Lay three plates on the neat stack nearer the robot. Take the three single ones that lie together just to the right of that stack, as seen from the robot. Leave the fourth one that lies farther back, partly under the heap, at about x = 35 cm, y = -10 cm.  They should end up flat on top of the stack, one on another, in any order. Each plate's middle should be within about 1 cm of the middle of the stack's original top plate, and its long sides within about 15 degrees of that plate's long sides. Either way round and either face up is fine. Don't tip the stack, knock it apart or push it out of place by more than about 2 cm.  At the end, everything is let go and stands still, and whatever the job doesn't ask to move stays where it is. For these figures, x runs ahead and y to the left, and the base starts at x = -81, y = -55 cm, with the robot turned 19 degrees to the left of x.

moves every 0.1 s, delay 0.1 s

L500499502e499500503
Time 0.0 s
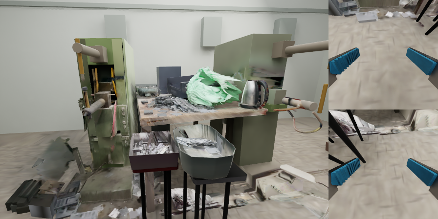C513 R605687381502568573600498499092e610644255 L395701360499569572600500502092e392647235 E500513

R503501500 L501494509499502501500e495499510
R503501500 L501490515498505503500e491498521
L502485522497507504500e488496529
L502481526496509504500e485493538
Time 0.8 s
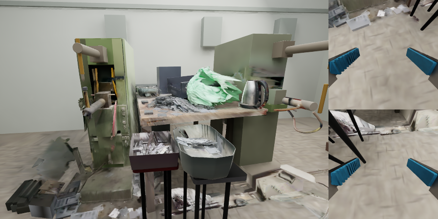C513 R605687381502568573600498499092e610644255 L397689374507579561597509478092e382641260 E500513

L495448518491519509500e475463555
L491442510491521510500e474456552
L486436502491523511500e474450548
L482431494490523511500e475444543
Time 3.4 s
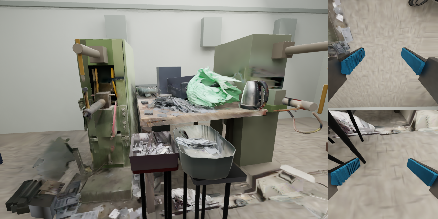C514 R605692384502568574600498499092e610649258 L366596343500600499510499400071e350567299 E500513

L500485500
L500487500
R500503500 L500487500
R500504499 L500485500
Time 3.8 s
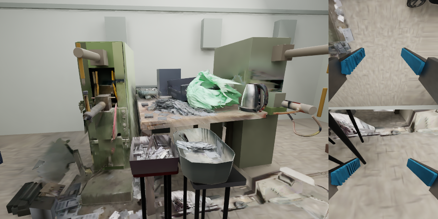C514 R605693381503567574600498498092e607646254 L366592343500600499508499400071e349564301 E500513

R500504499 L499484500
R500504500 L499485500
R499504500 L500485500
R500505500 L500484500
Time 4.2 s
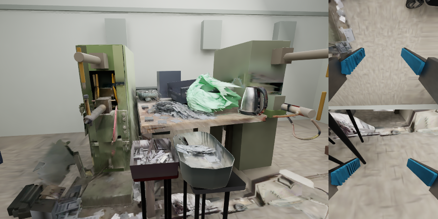C514 R605699380503568574600498498092e607647253 L366593342500600499508499400071e350565299 E500513

R500505500 L500486500
R499505499 L500487500
R499507499 L499485500
R500506500 L499484500
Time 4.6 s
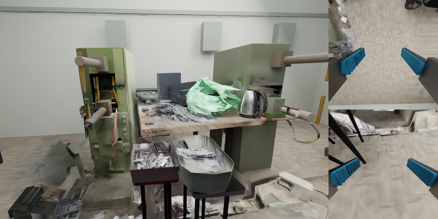C514 R605704383501568573600498500092e608645257 L366591340500600499510499401071e351563297 E500513

R500505499 L500485500
R499504500 L500485500
R499506500 L499484500
R499505499 L499486500
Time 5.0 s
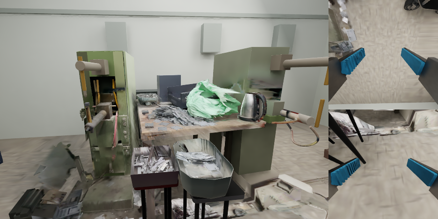C514 R609707383503568573600498498092e610642257 L370588344500600499509499400071e354560301 E500513

R499505499 L500487500
R500507500 L500486500
R499506500 L500485500
R499505499 L499484500
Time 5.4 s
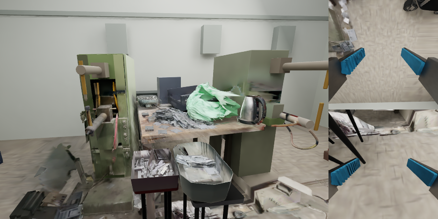C513 R607712381502568574600498499092e607642256 L368588339500600499510499400071e352560296 E500513

R499505499 L499484500
R499505499 L500485500
R498506499 L500487500
R498506499 L500486500
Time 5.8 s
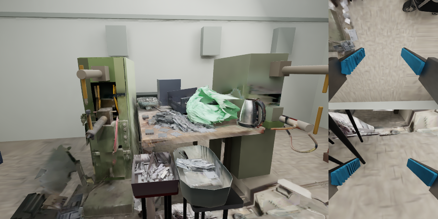C513 R605716381503568574600498498092e602639258 L365586340500600499509499400071e349557298 E500513

R497506499 L500485500
R497505500 L500485500
R497506499 L500485500
R496506499 L500484500
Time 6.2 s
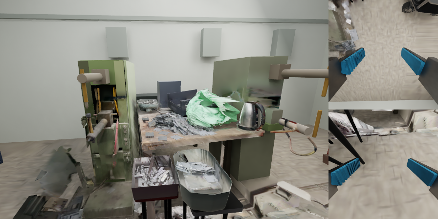C513 R607727382504567574600497497092e600645262 L366592343500600499509499400071e350564300 E500513

R494506499 L500485500
R492506499 L500487500
R490507498 L500493500
R488507498 L500497500
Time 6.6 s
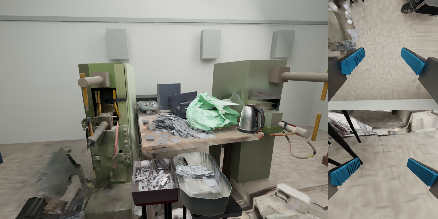C515 R606733383503567574600497498092e597646266 L364594340500600499510499401071e348566297 E500513

R491508498
R495507499
R497504500
R498502500
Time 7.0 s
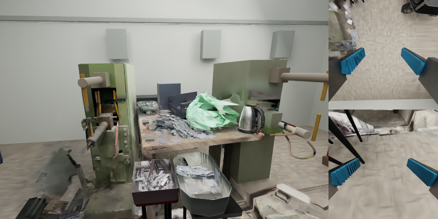C515 R603735383502568574600498499092e596646267 L364594340500600499510499401071e348566297 E500513

hold
hold
hold
hold
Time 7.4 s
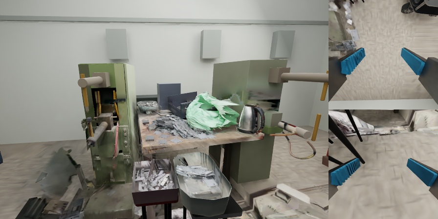C515 R603736383502568574600498499092e595646267 L364594340500600499510499401071e348566297 E503515

E670573
E670573
E624527
E553502
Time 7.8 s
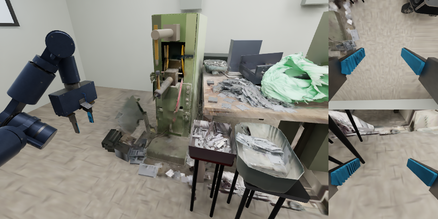C528 R655731324532568566591498459092e600641222 L419589382500600499469499405071e387561349 E525528

E511500
hold
B505500494
B510501489
B515501485
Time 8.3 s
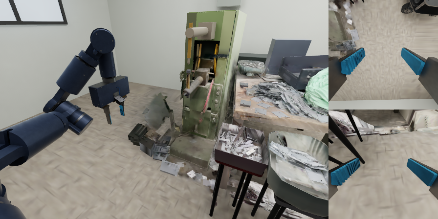C528 R671729292544568559582498442092e598639202 L450587393500600499452499413071e414559368 E534528

B518502481
B520502479
B520503479
B520503479
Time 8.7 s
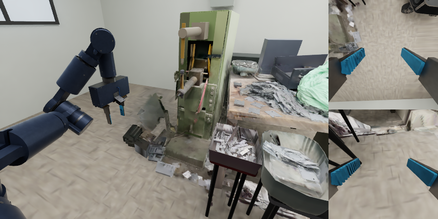C529 R671733293544568559582498442092e598643203 L450591395500600499452499413071e413563369 E534528

B521503479
B521503479
B521503479
B520503479
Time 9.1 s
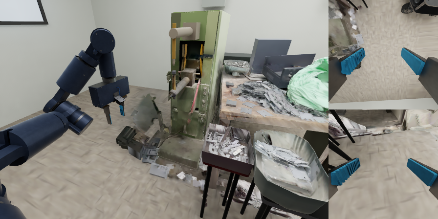C528 R672729297544568559582498442092e598639206 L451587398500600499451499413071e413559372 E534528

B520503479
B520503479
B520504479
B520504479
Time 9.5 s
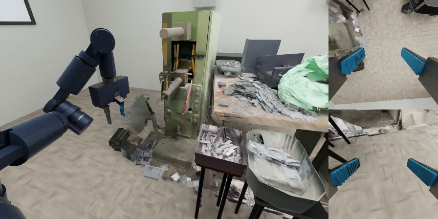C529 R663730293544568559581498442092e589639203 L443587396500600499451499413071e405559370 E534528

B520504479
B520503479
B520503479
B520503479
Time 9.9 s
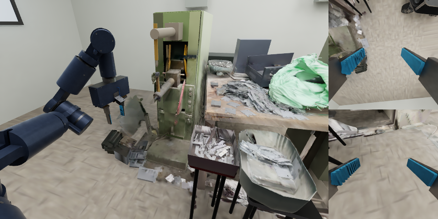C528 R669731292543568560582498443092e597641201 L447589392500600499452499412071e410561365 E534528

B521503479
B521503478
B521502479
B521502479
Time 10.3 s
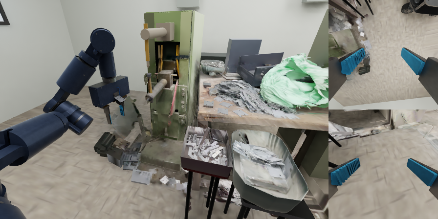C529 R671732292544568559582498442092e597641202 L450590394500600499451499413071e412562368 E534528

B520502479
B520501479
B520501479
B521501479
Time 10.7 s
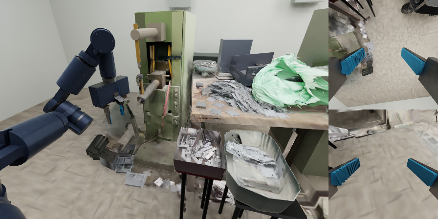C529 R666734295543568560582498443092e594644204 L444592394500600499452499412071e407564367 E534528

B521501479
B521501479
B521500478
B521500478
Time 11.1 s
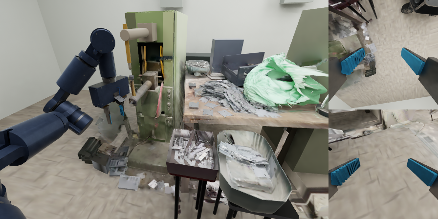C529 R670733292544568559582498442092e597642202 L449591394500600499452499413071e412562368 E534528

B521500479
B521501479
B521501479
B521501479
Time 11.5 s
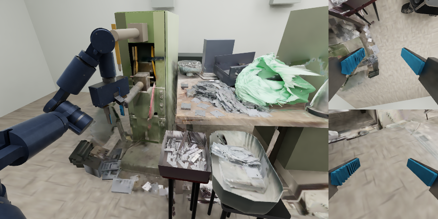C528 R670732294544568559582498442092e597642204 L450590396500600499451499413071e412562369 E534528

B521501479
B521501479
B521501479
B521501479
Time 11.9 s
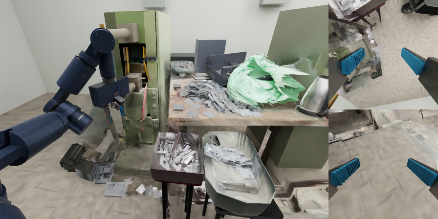C529 R670733294543568560582498443092e597643203 L448591394500600499452499412071e411563367 E534528

B520501479
B520500479
B520500479
B521501478
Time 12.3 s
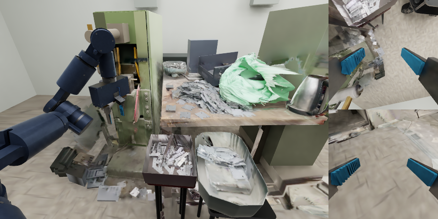C528 R671731294544568559581498442092e598641204 L450589396500600499451499413071e413561371 E534528

B521501478
B521501479
B521501479
B521501479
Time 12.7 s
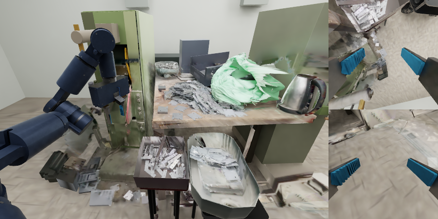C529 R671732294543568560582498443092e599642203 L450590394500600499452499412071e412562367 E534528

B521501479
B521501479
B521501479
B521501478
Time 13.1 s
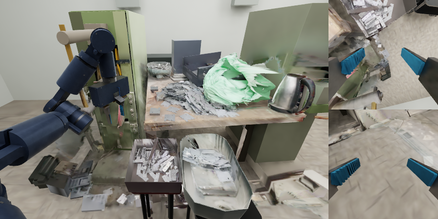C529 R670732294544568559582498442092e597642204 L449590396500600499451499413071e412562370 E534528

B521501479
B521501479
B521501479
B521501479
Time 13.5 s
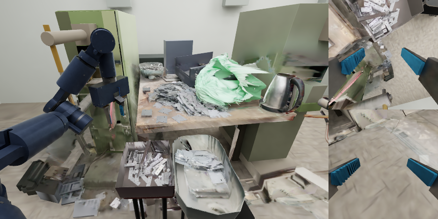C528 R667730294543568560582498443092e594640203 L446588394500600499452499412071e408560368 E534528

B521501479
B521501479
B521501479
B521501479
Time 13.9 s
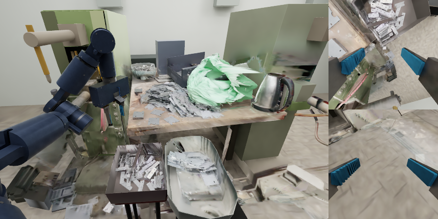C528 R669732292544568559581498442092e596642203 L449590395500600499451499413071e412562369 E534528

B521501479
B521501478
B521501479
B521501479
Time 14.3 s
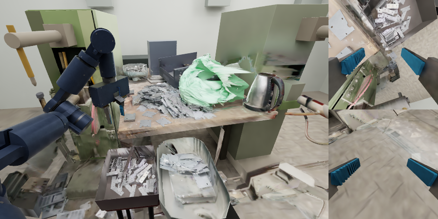C528 R669729298543568560582498443092e596639207 L447587397500600499452499412071e410559371 E534528

B521502479
B521502479
B521502479
B521501479
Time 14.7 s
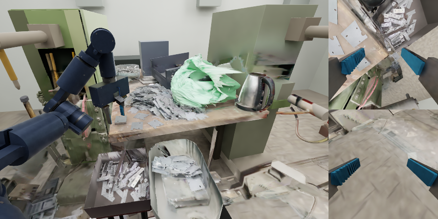C529 R674733294543568560582498443092e602643203 L452591393500600499452499412071e415563367 E534528

B521501479
B521501478
B521501478
B521502478
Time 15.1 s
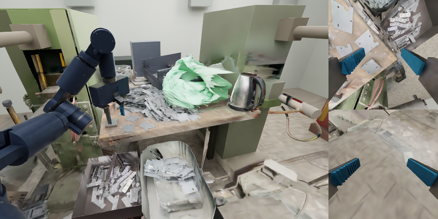C528 R673731294544568559581498441092e599641205 L454589399500600499450499413071e416561373 E534528

B521502479
B521502479
B521501479
B521501479
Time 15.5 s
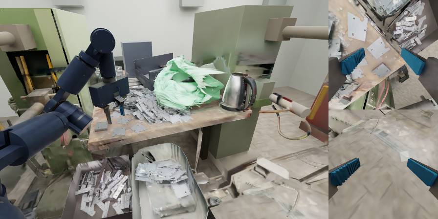C529 R667733291544568559581498441092e593643201 L448591395500600499450499413071e410563369 E534528

B521501479
B521502479
B521502479
B522502479
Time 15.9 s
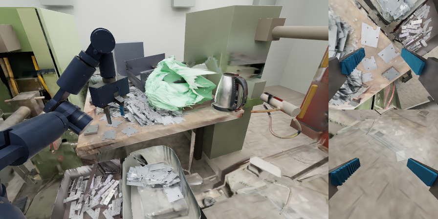C528 R669731294544568559581498442092e595641204 L449589397500600499451499413071e411561371 E534528

B517501484
B512501490
B507500494
hold
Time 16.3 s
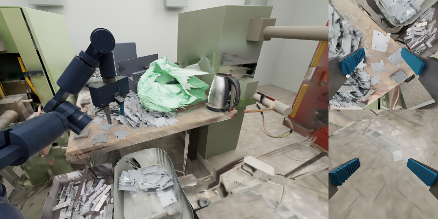C528 R669730293543568559582498442092e596640203 L448588394500600499452499412071e410560368 E534528

hold
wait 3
L501506502501504500500e492499500
L504521504502512500500e476496498
L504535501500517500500e466494496
